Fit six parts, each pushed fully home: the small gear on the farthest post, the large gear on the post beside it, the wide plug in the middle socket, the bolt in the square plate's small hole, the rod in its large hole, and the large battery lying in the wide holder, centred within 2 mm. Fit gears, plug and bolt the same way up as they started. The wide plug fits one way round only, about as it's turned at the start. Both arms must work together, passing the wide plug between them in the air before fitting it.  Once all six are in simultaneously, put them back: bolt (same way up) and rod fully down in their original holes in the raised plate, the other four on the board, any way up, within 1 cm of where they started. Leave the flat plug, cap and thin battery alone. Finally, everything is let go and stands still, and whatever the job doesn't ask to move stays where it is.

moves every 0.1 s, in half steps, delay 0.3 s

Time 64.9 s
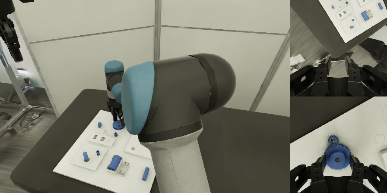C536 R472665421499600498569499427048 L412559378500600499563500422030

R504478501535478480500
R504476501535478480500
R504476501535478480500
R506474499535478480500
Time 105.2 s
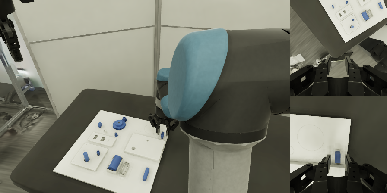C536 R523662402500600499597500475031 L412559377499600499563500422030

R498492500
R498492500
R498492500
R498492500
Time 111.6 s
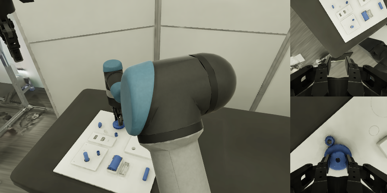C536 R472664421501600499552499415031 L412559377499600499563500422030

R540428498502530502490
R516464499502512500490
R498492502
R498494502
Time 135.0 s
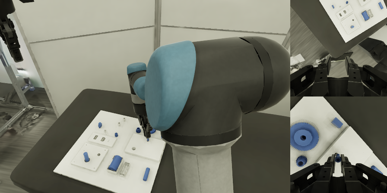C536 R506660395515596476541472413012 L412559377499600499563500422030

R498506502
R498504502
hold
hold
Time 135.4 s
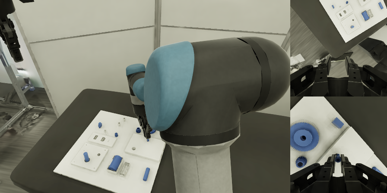C536 R506661395515596475541471413012 L412559377499600499563500422030

R498502502502500502490
R498502502505500503490
R500502500509500505490
R502500498513500508490
R501498496520500509490
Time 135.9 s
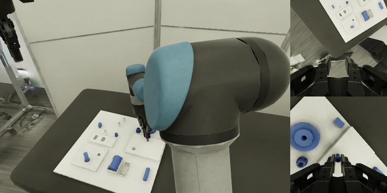C536 R506661395515596477541473413012 L412559377499600499563500422030

R503498495522500511490
R503498495522500511490
R503498495520500511490
R501496496513500506490
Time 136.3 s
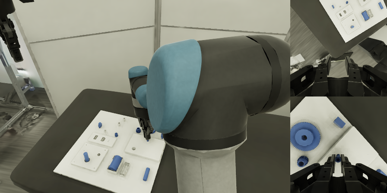C536 R506662395511598485542482411012 L412559377499600499563500422030

R502496498511500504490
R502496498511500504490
R502496498511500506490
R502498498507500505490
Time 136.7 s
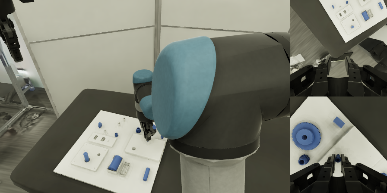C536 R506662394506600495543493410012 L412559377499600499563500422030

hold
R502500500
R502500500
R502502500
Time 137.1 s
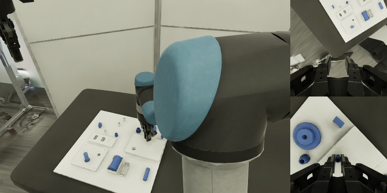C536 R506663394503600500543499410012 L412559377499600499563500422030

hold
R500504500
R500504500
R502504500
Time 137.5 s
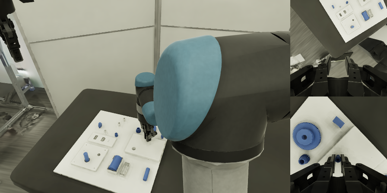C536 R506663394503600500543499410012 L412559377499600499563500422030

R502502498
R500502500
R500502500
R500504500
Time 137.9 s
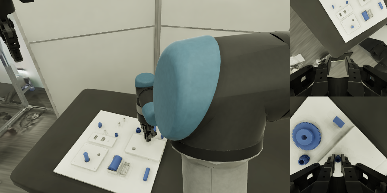C536 R506663394503600500543499410012 L412559377499600499563500422030

hold
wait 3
R500500498500502500518
R500498498500502500518
R502498498500500500518
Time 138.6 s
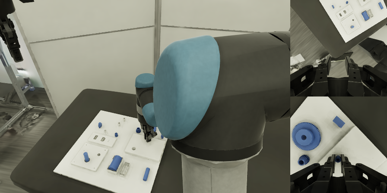C536 R506664394503600501543499410012 L412559377499600499563500422030

R500496500500500500508
R500484500
R500472502
R485444496500482500500
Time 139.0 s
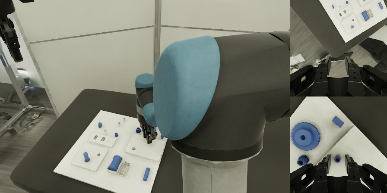C536 R506664394503600500543499410030 L412559377499600499563500422030

R468424493500466502500
R447408486501454504500
R438408481501454504500
R455438487502472502500
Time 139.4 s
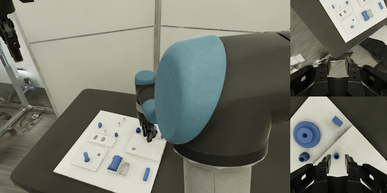C536 R505659393503600499548498412030 L412559377499600499563500422030

R479468497502488502500
R499490504
R498490502
R498492502
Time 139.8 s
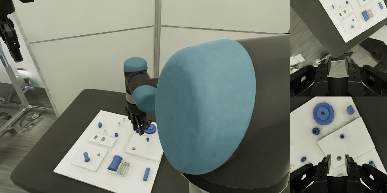C536 R497647390502600499567499425030 L412559377499600499563500422030

R498492502
R500494502
R500496502
hold
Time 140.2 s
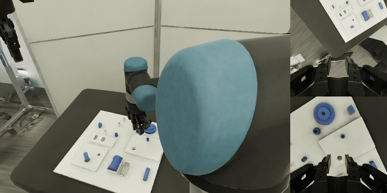C536 R496646390501600500567499426030 L412559377499600499563500422030

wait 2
R469504495500498500500
R393514478500492500500
R299532447500486500500
R243548411498480500500
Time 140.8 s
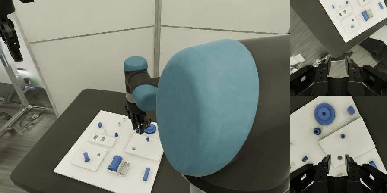C536 R496646390501600500567499426030 L412559377499600499563500422030

R252552389498482500500
R323542406498486500500
R417524448
R479512485
